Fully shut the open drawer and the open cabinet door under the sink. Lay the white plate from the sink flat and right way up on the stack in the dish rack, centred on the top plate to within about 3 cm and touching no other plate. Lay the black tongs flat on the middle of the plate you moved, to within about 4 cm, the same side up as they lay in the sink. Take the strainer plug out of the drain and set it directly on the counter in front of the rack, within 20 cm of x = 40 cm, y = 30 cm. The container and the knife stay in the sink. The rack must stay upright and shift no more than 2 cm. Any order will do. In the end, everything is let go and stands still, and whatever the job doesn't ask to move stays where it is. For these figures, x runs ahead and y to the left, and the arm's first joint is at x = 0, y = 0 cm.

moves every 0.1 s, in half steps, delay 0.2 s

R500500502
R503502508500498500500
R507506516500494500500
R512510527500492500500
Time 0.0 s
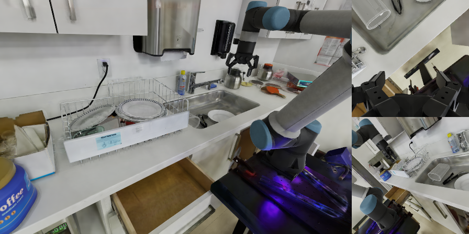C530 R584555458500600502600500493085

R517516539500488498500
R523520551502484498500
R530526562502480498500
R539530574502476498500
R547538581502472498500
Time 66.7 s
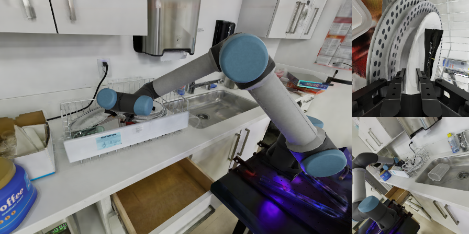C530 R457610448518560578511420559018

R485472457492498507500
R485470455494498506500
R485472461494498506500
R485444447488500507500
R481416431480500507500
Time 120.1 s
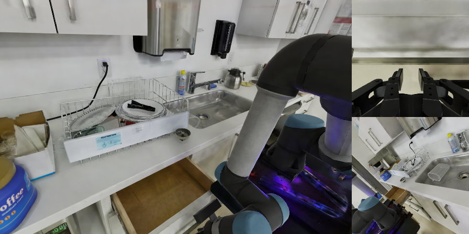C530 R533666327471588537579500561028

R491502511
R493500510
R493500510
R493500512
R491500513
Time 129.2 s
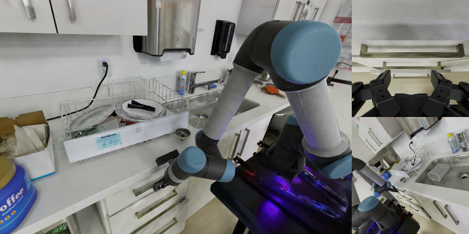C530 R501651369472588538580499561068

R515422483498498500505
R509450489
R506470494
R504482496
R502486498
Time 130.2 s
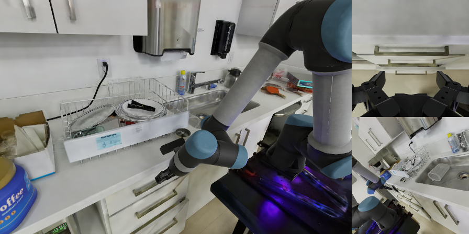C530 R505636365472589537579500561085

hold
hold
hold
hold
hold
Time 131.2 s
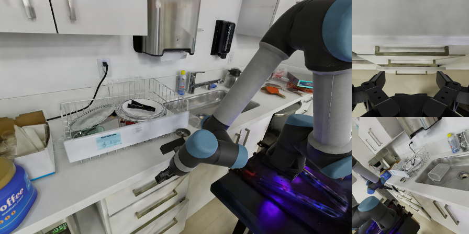C530 R504635365472589537579500561085

hold
hold
hold
hold
hold
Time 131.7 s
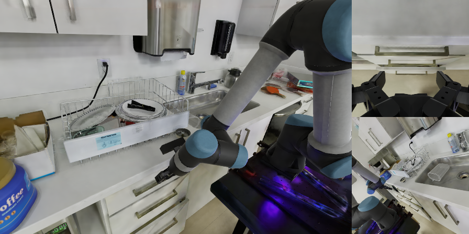C530 R504635365472589537579500561085

done
